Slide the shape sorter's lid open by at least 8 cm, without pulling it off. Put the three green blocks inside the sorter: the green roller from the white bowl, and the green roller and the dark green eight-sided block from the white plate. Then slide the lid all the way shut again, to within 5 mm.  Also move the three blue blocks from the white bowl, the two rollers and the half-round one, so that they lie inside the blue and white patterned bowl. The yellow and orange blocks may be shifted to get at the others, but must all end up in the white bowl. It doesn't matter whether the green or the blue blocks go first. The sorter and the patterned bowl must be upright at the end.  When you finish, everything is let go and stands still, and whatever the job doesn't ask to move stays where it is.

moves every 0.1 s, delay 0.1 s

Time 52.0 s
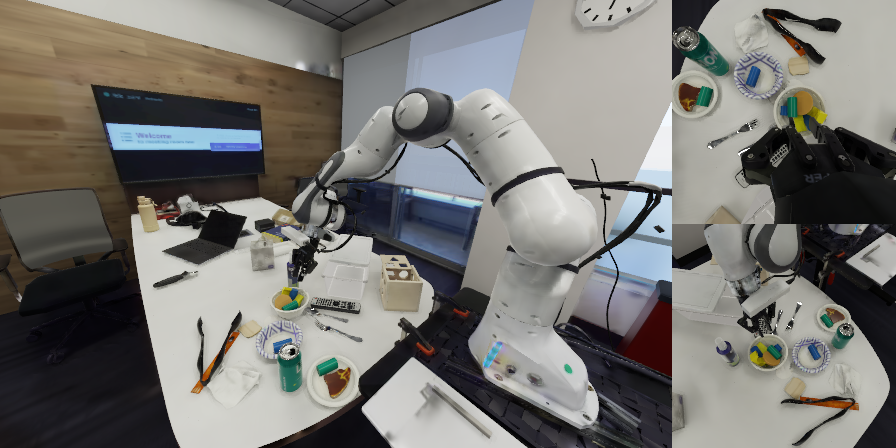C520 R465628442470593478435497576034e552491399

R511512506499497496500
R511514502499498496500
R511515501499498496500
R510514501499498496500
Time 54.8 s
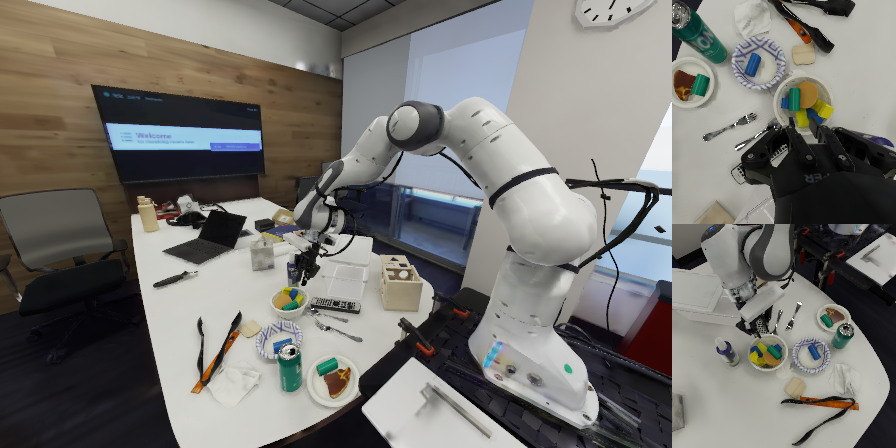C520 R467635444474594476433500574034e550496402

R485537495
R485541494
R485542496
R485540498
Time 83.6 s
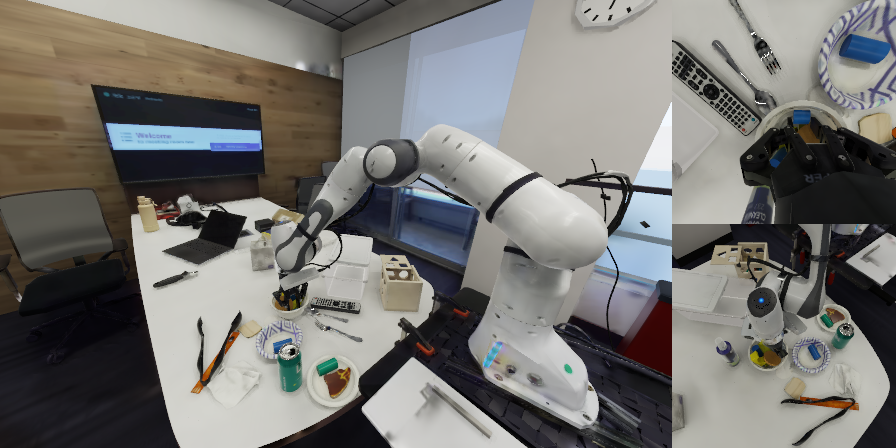C520 R461658434510599495417505444039e536515397

R499511499
R498510500
R497508501
R495506502
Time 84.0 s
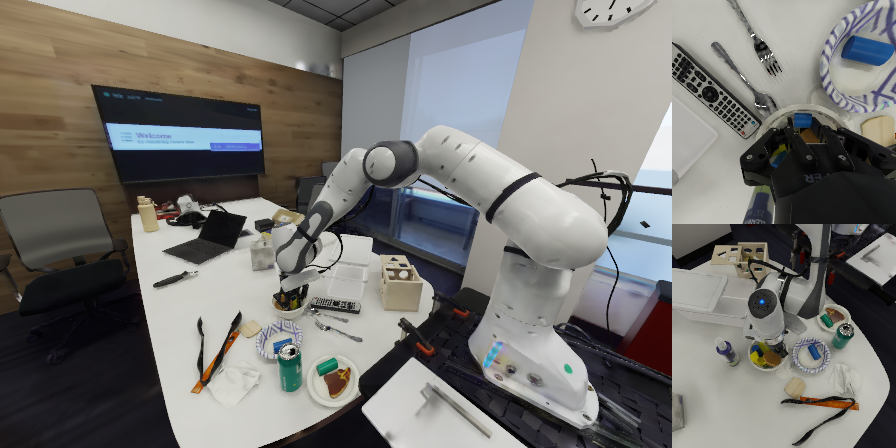C520 R462659433510599494417505444039e536516397

R495505502
R495505502
R495504502
R495504502
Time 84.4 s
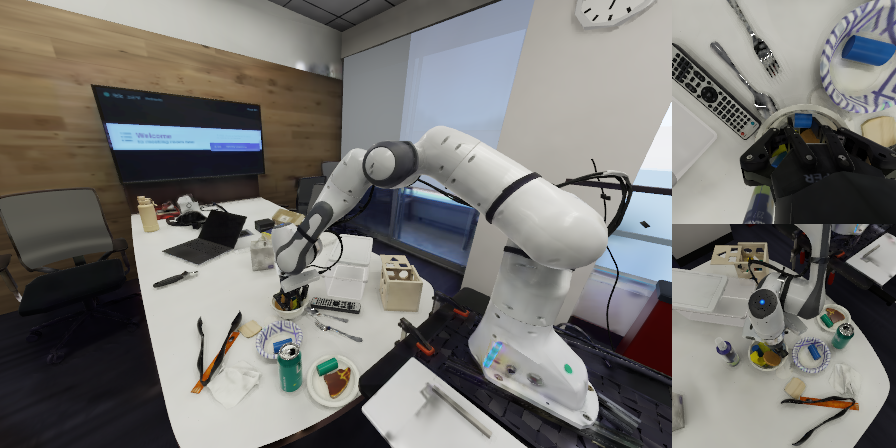C520 R462660433510599494417505444039e536516397

R496503502
R497502502
R498500501
R498499501
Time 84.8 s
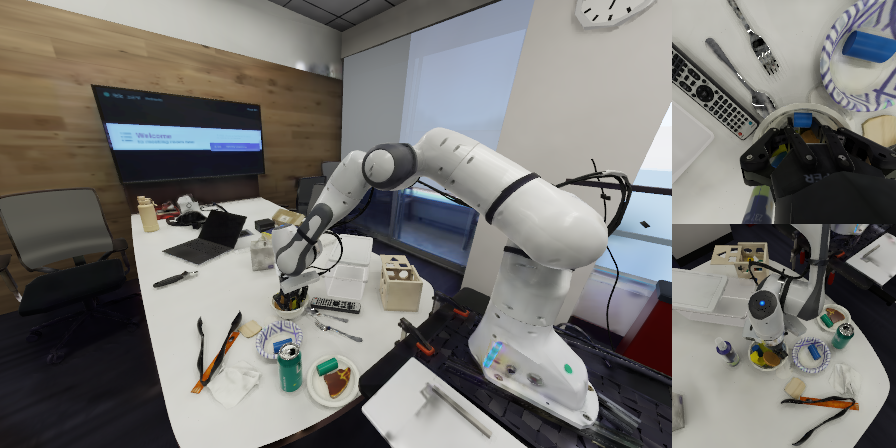C520 R461661433509599495417504444039e535517397

R499498501
hold
hold
hold
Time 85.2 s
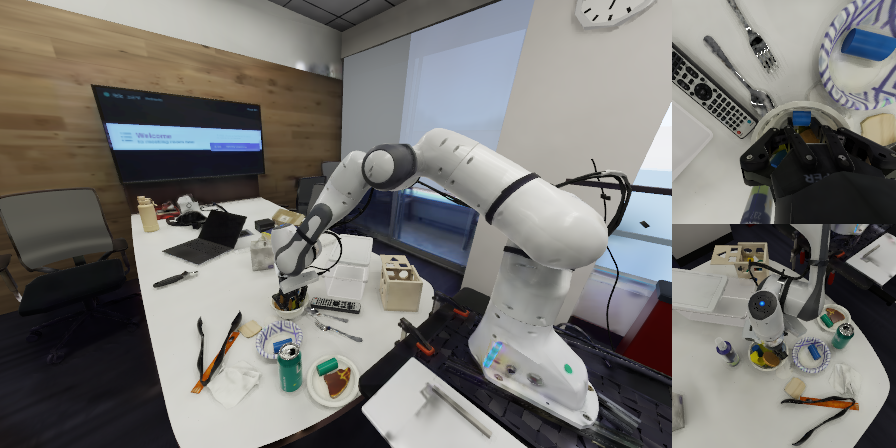C520 R461661434509599495417504444039e535518397

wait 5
R501499499499499500460
R501499499499499500460
R501499499499499500463
R501500499499499500470
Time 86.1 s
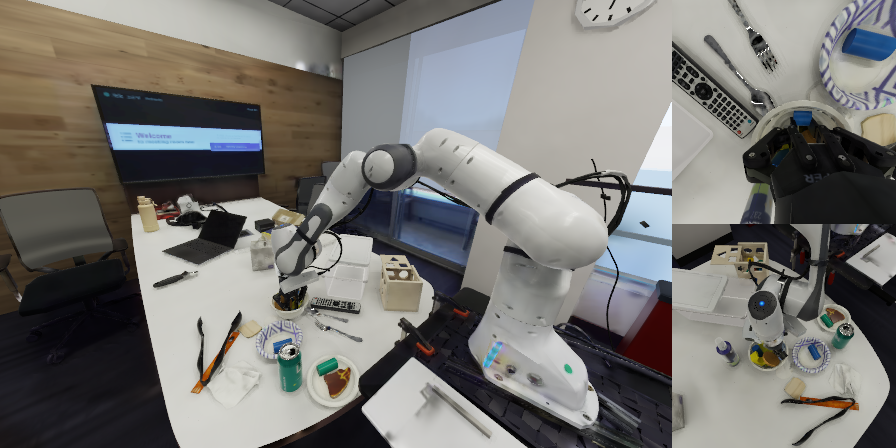C520 R461661434509599495417504444029e535518397

R501500499500500500470
R501500499500500500470
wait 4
R507489497499500500490
R512478495498500499490
R514468496
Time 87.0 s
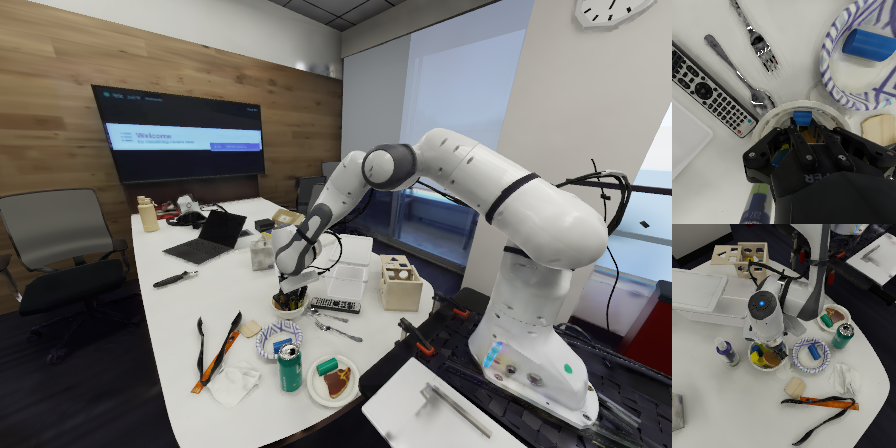C520 R461661434509599495418504443029e535517397

R514460496
R512449496
R510440495
R506440496499500500490
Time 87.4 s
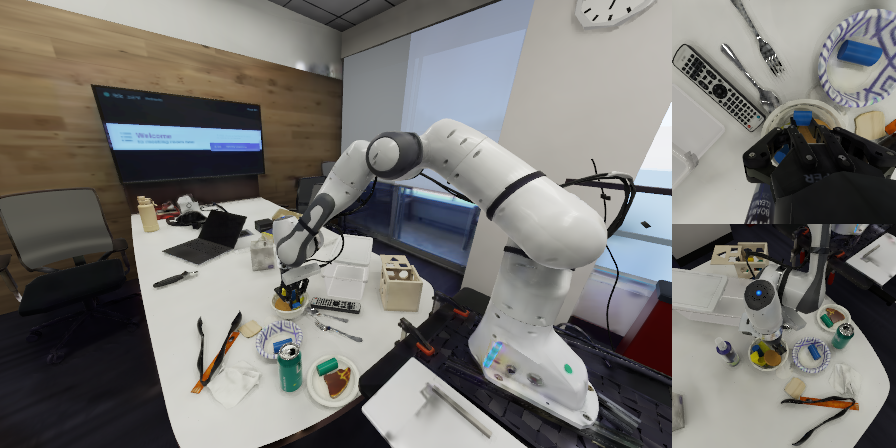C520 R462652435509599495417504444029e538510397

R502444497
R503461496
R505478495
R507490494
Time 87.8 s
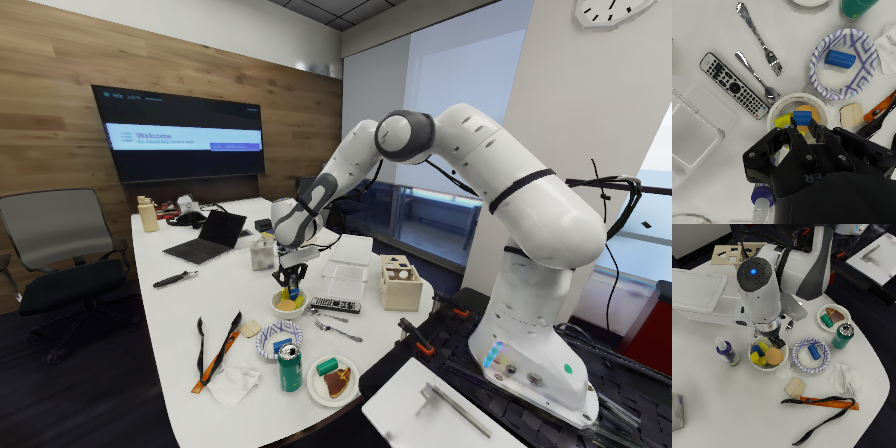C520 R461637435508600496417504444029e541501395

R507497494
R505497496
R502496498
R500495500
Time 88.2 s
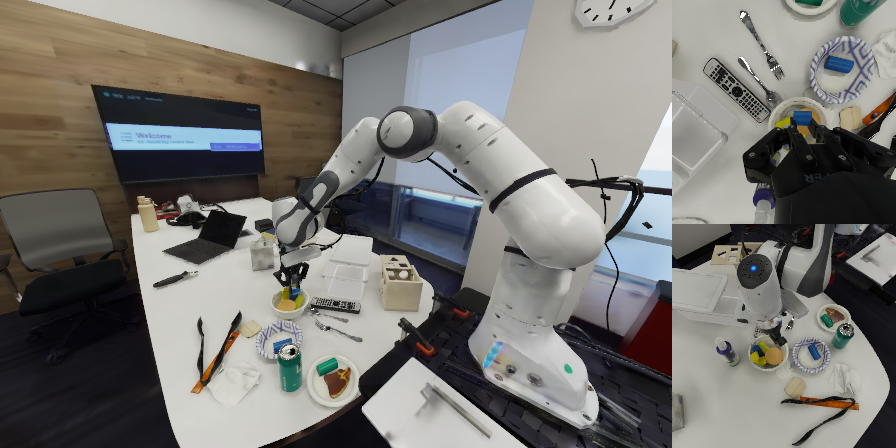C520 R463637434509599494417504444029e542499395

R499496500
R499497500
hold
hold
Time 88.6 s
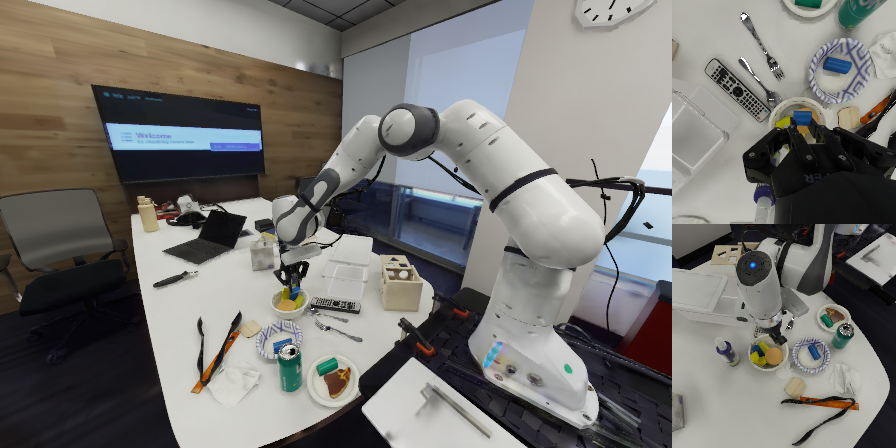C520 R463635434509599494418504444029e542498395

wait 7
R492504490498503498490
R484506480496506496490
R478506469494508494490
R472506464493510493490
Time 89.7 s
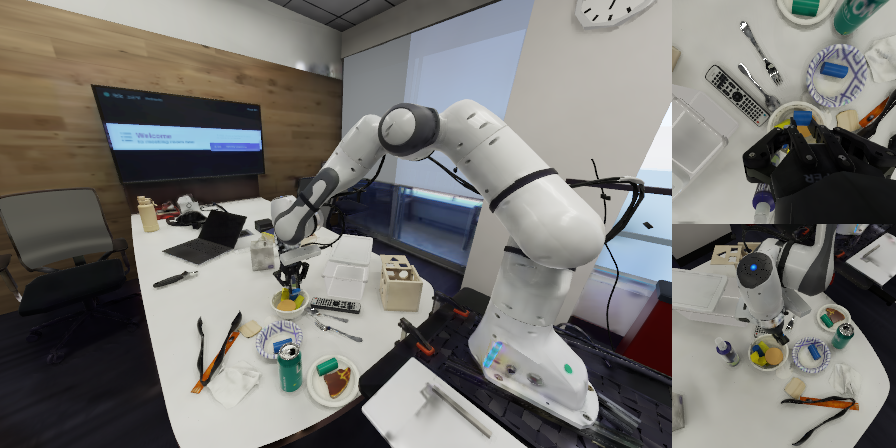C520 R463635430511599491417504445029e542499394

R471509463493511493490
R472512464492511493490
R475519468492511494490
R476524471493511494490
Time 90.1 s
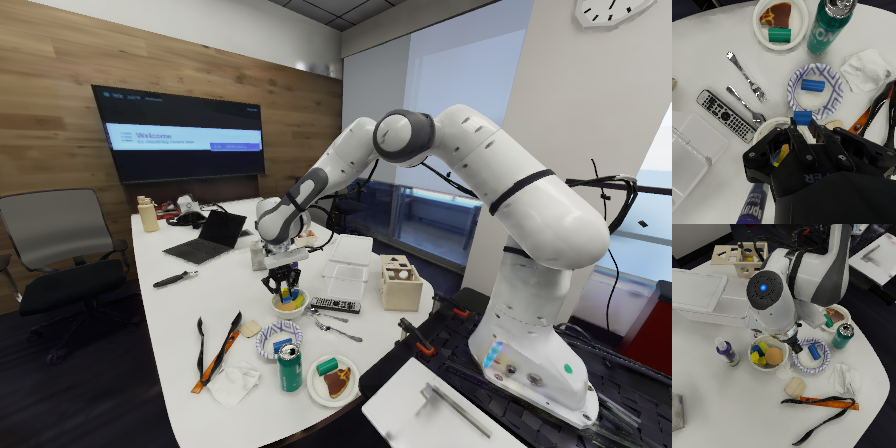C520 R457635417517597481413506452029e538503392

R478534479496509496490
R479542485500506498490
R483547492501504499490
R485546496
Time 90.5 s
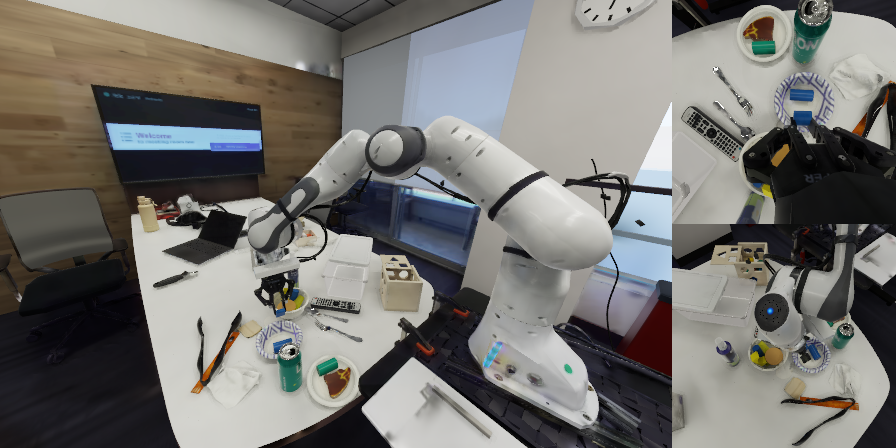C520 R454643409521595475410508456029e533511391

R486539502502502501490
R487534506503502502490
R487530508503502502490
R488526508503502502490
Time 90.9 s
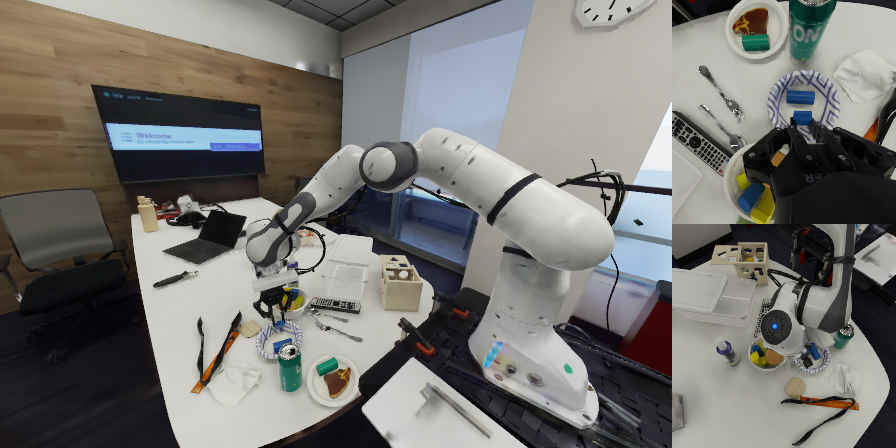C520 R453651407521594473410508457029e531518391

R489524508503501502490
R489522507503501502490
R490520507504501502490
R492515506503501502514
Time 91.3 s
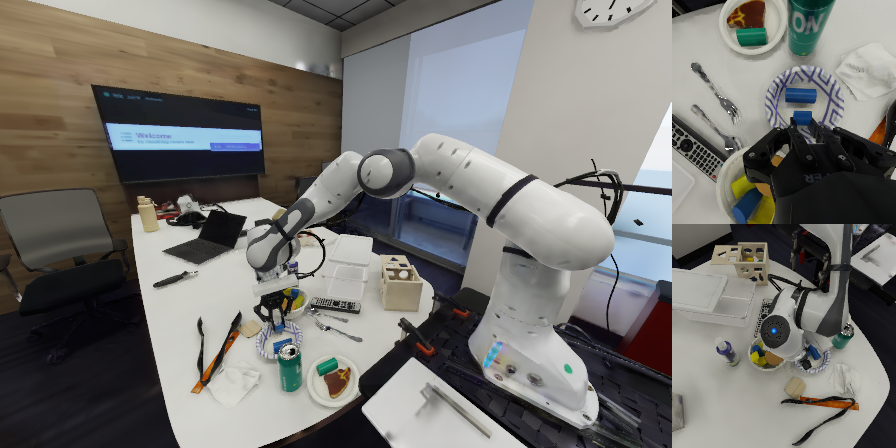C520 R453656407521594473410508457029e531522392

R495511505503501501512
R497508504503501501512
R496507505503501501507
R496507505503501501500
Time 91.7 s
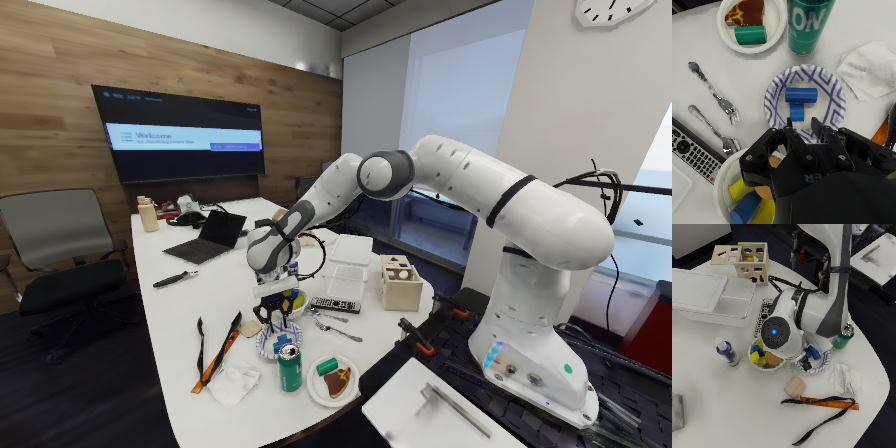C520 R453656407521594473410508457041e530522392

R496507505503501501500
R496507505503501501500
R496507505503501501500
R497507504503501501500
R498507503
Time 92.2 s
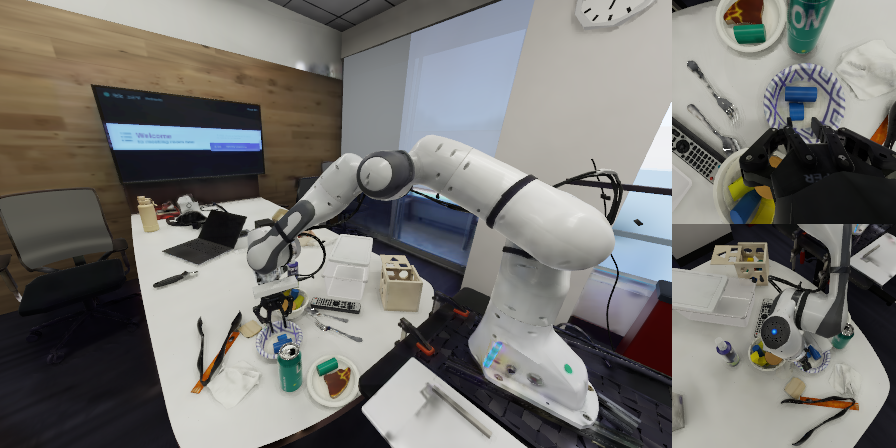C520 R453657407520594473410507458041e530523392

R498505502
R499503501
hold
R499500502
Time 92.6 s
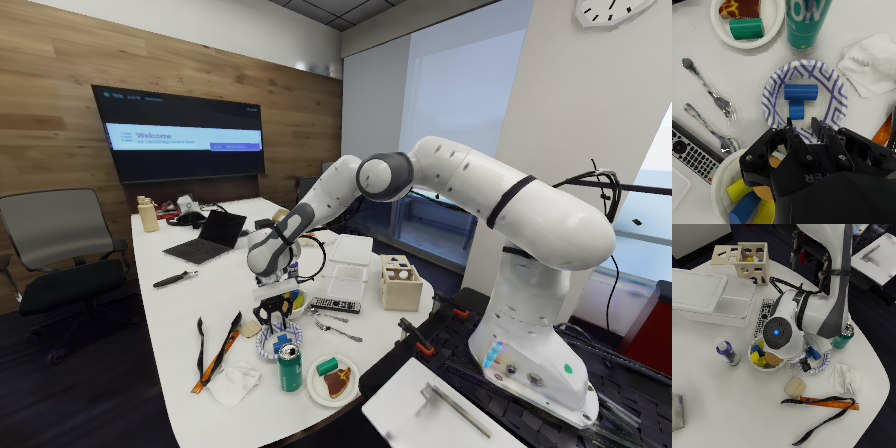C520 R453658408520595475409508458041e530523391

R499499502
R499499502
hold
hold
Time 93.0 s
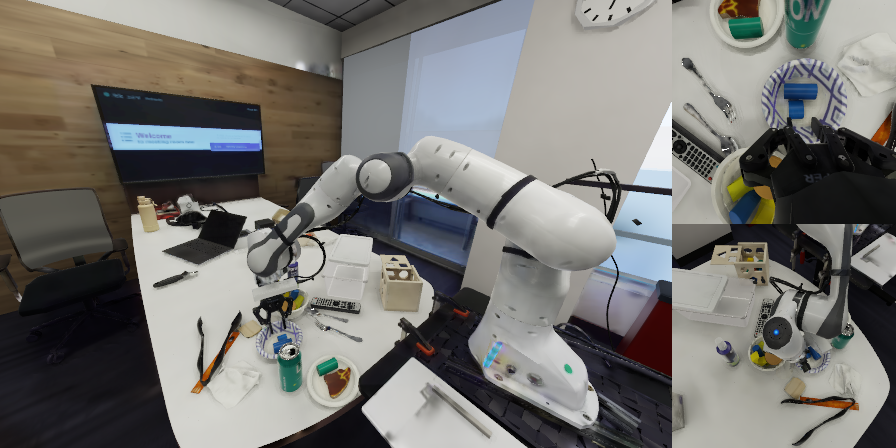C520 R452658408519595475409508459041e530523391

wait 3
R502486500499500499500
R503470501498501499500
R504449503
R506431504499501499500
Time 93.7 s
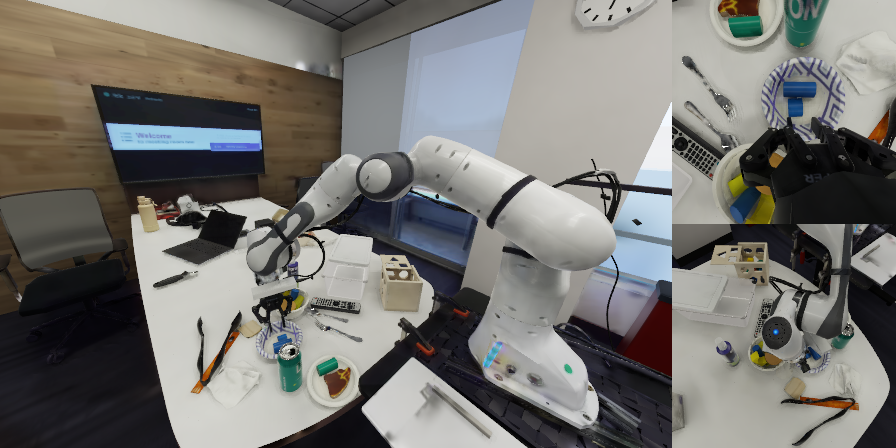C520 R451656409519595476409508459041e530522391

R509430508501506500500
R515437509502511501500
R521453510504517501519
R524467511505521501519
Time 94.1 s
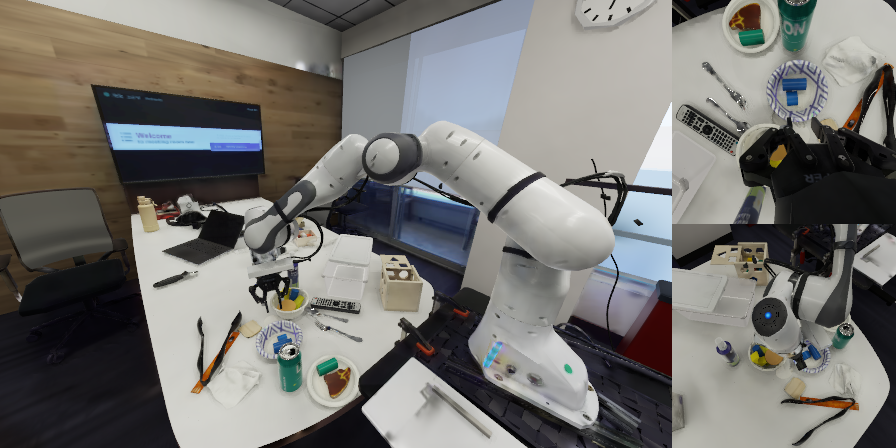C520 R449640414516596478407508465042e533512391

R523477513506524503517
R521481513507525504508
R521482514507525504500
R520481514507525504500
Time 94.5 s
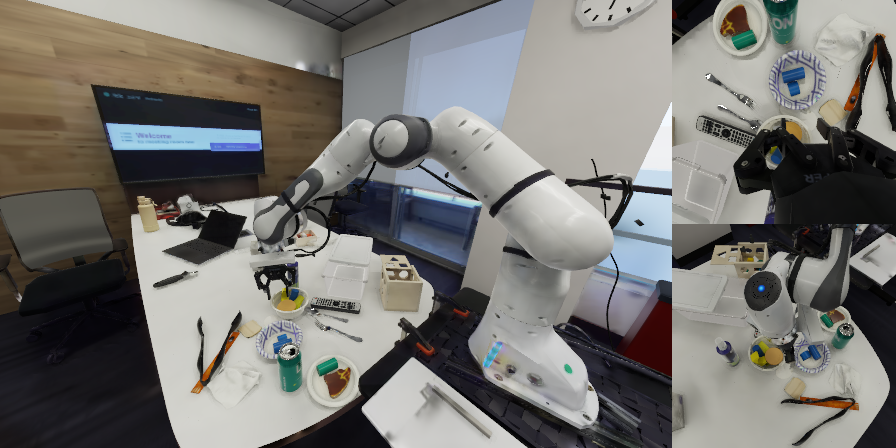C520 R452634421510598484401508487060e536503390

R520480514507525504500
R519479514507526504500
R519480514507526504500
R519480514507526504500
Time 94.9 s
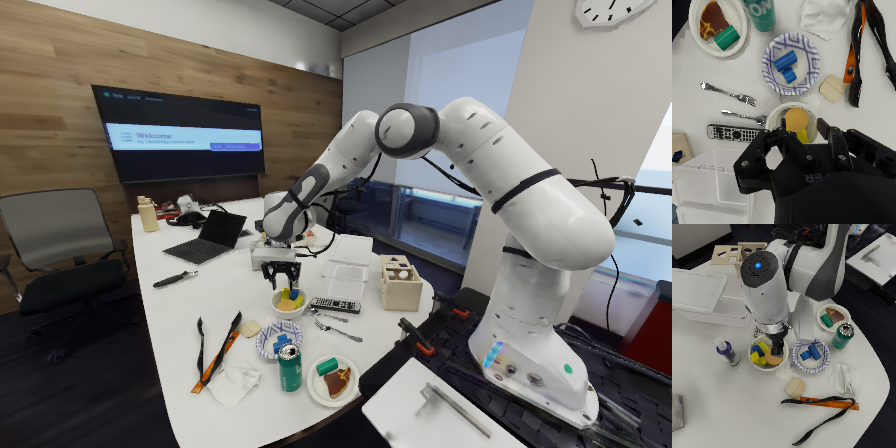C520 R454631429503600491401504513060e539497389

R518481514508525504500
R518481515508525504500
R518482515508525504500
R518482515508525504500
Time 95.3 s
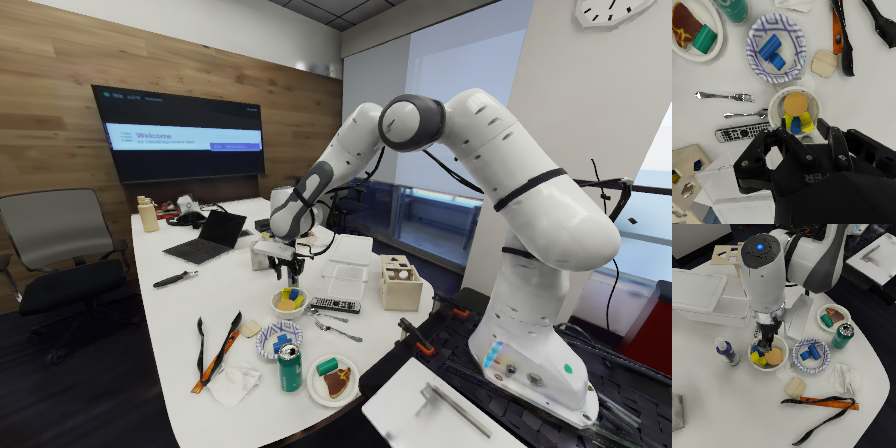C520 R456627437498600501407498537060e540493386

R517485517507525505500
R516489518507525505500
R511493518506524505500
R508497516505521504500
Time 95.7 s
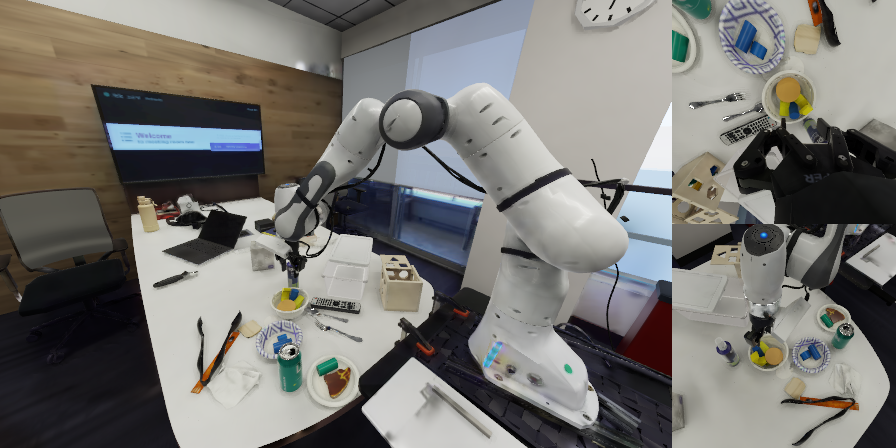C520 R458624445496599512419490558060e539491382

R504499513504516504500
R505505508502510503500
R506510505500506502500
R507513503499503501500
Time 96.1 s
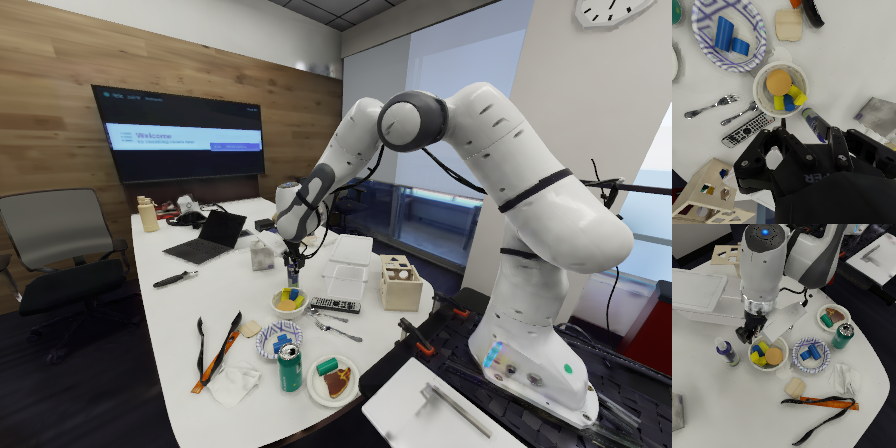C520 R458623449496598518429485568060e538492380

R507513503
R506513502
R506512503
R505511503498501502500
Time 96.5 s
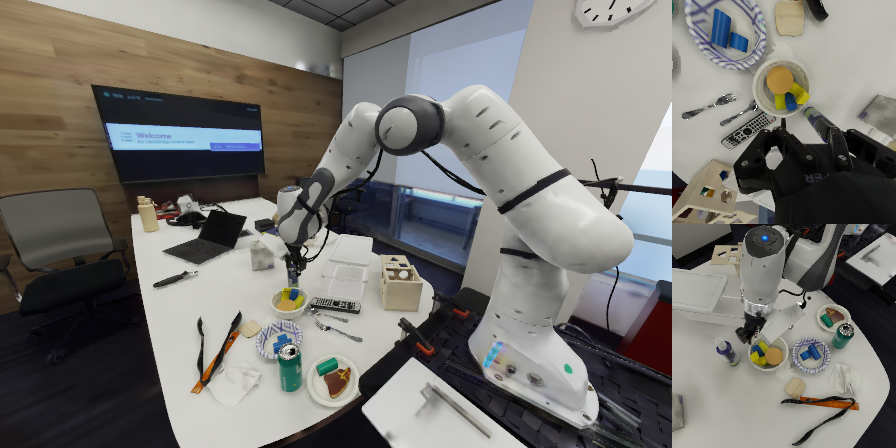C520 R460627450497598518429485569060e537493381

R504508502498501502500
R503505502498501502500
R502503501498501502500
R502502500498501502500
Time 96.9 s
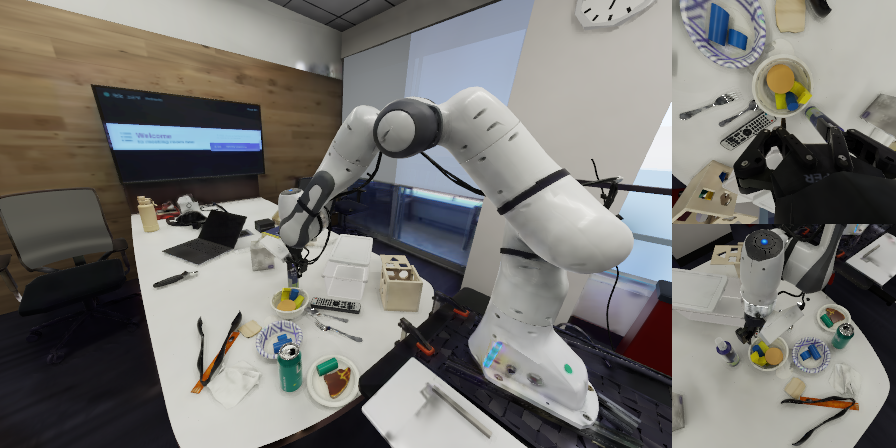C520 R461628450497598518429485569060e537494381

R502502500498501502500
R502503500
R502502500
R502502500
R502501498
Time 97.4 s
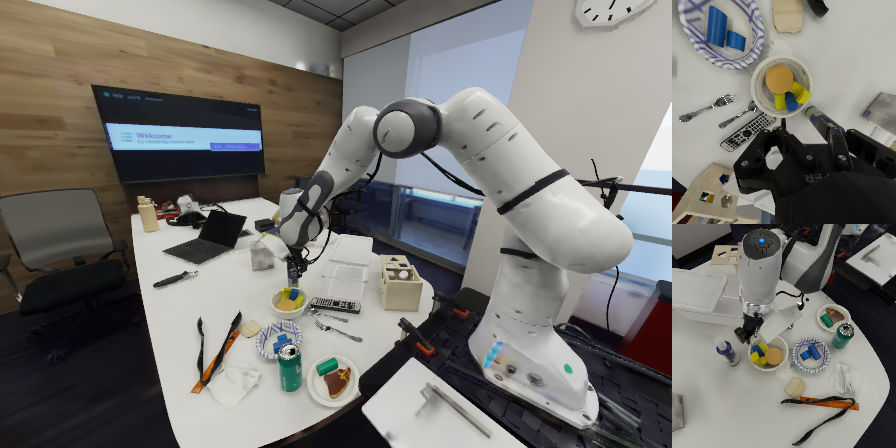C520 R461628451496598517431485571060e537494381

R501501497
R501500496
R501500497
R501500498
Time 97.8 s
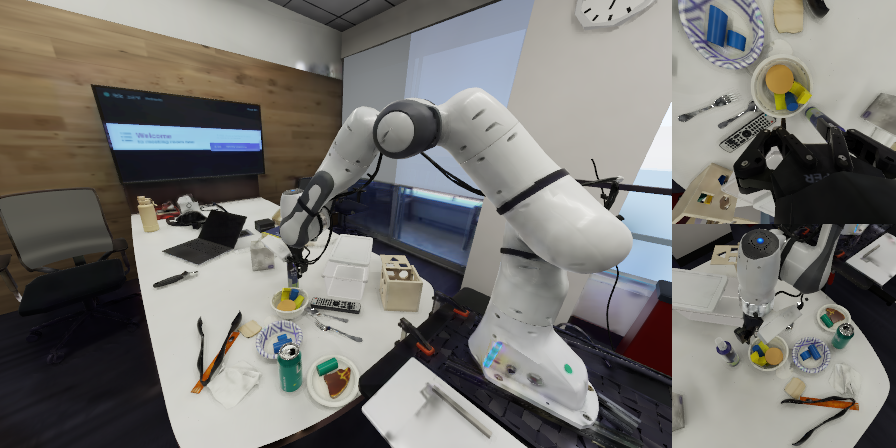C520 R461629451495598517430485570060e537494382

R502499499
R501499499
R501498499
R501498499
R501498499
R503507498499500501500
R504515497499500503500
R501522500499500504500
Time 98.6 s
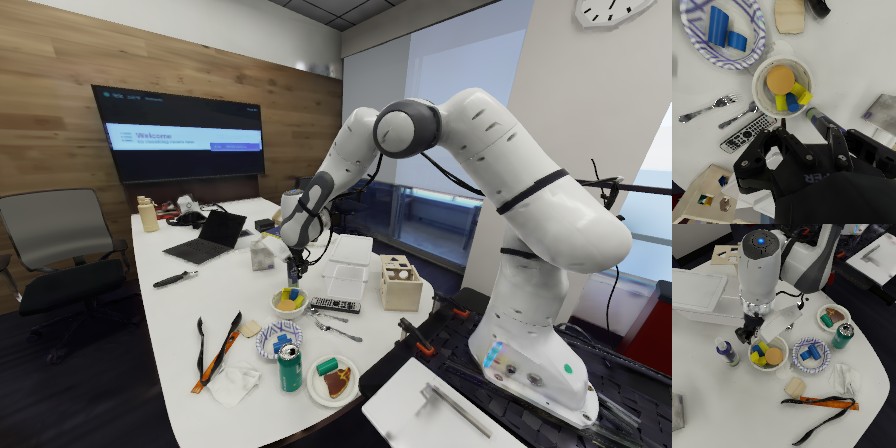C520 R461630450495599516430485570060e537495382

R497526504500500504500
R495533508
R493539509
R491541510
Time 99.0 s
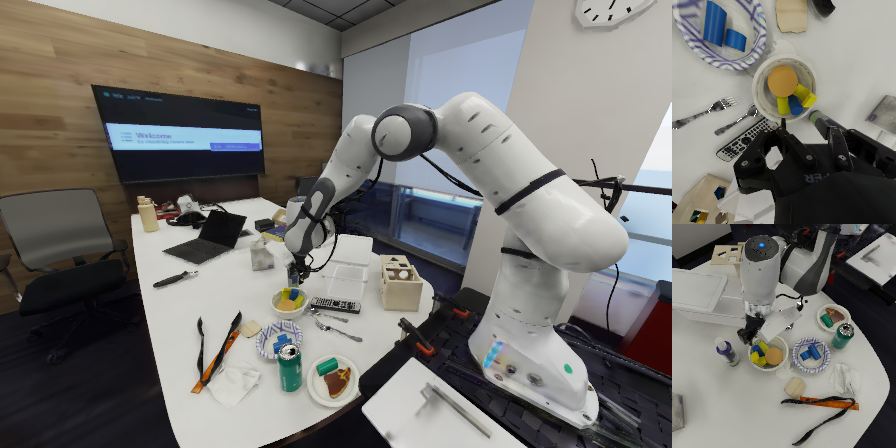C520 R462636450491598515431483570060e536497384

R489538510
R488531510
R488526510
R489522509
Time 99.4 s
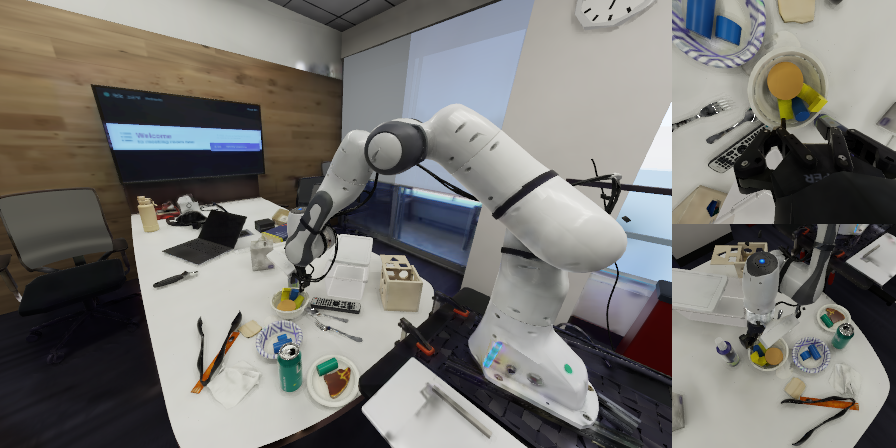C520 R462646451491598515431483570060e534504387

R490519509
R491516507
R491515507500501500500
R492515506
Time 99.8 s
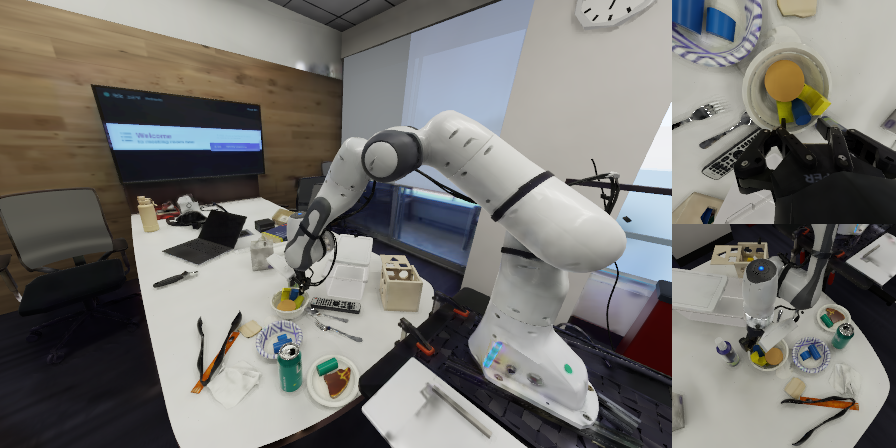C520 R462649452491598515431483571060e533508388

R492513506
R496510503
R498507501500500499500
R498505501
